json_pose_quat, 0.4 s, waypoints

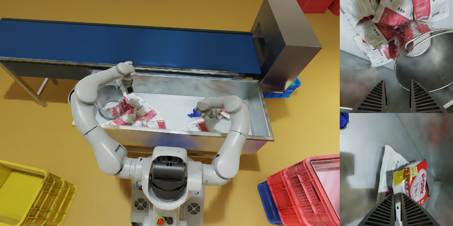R 609 -360 64, 45 -54 -71, 45 -55 70, 11. L 628 390 264, 34 38 -86, -56 81 14, 48. Camera -193 -10 1285, 53 3 -85, 8 -100 1
{"right": {"position": [0.609, -0.360, 0.064], "rotation": [0.357, 0.871, 0.310, 0.130], "gripper": 0.011}, "left": {"position": [0.628, 0.390, 0.264], "rotation": [0.225, -0.271, 0.925, 0.142], "gripper": 0.048}}

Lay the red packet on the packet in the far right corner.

{"right": {"position": [0.607, -0.359, 0.053], "rotation": [0.356, 0.871, 0.311, 0.129], "gripper": 0.007}, "left": {"rotation": [0.224, -0.271, 0.925, 0.141], "gripper": 0.050}}
